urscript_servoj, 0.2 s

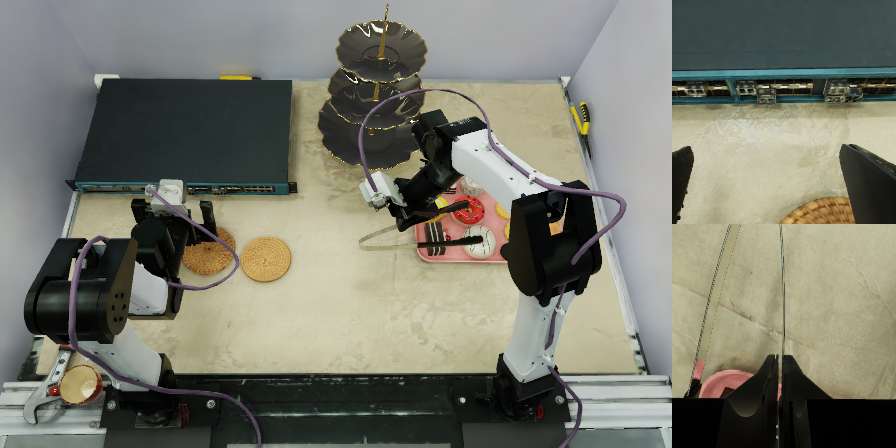R joints 19 111 85 -65 -34 -90, 319 -128 74, -20 53 -83, 95 32 -2, 2. L joints -1 97 14 70 0 2, 370 299 53, 97 -2 -23, -2 -100 -3, 88. Camera -147 16 954, 47 -2 -88, -2 -100 1
servoj([0.3314, 1.9388, 1.4903, -1.1274, -0.5923, -1.5769]) # right
rq_move(248) # right
servoj([-0.0105, 1.6847, 0.2403, 1.2207, 0.0027, 0.0405]) # left
rq_move(0) # left

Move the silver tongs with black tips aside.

servoj([0.3313, 1.8954, 1.5248, -1.1986, -0.5911, -1.5763]) # right
rq_move(255) # right
